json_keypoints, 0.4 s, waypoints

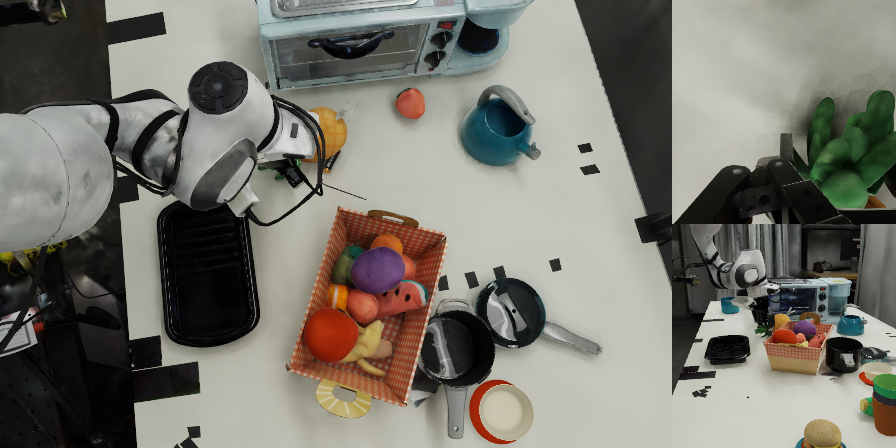R 620 229 24, 17 6 -98, -32 95 0, 53. Camera 583 -132 914, 9 25 -96, 94 -33 0
{"arm": {"points": [599.8, 221.4, 142.0, 632.1, 193.9, 23.9, 608.7, 263.4, 24.1]}}

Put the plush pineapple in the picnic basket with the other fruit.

{"arm": {"points": [623.0, 168.6, 290.4, 632.0, 151.0, 170.9, 633.8, 184.9, 170.8]}}
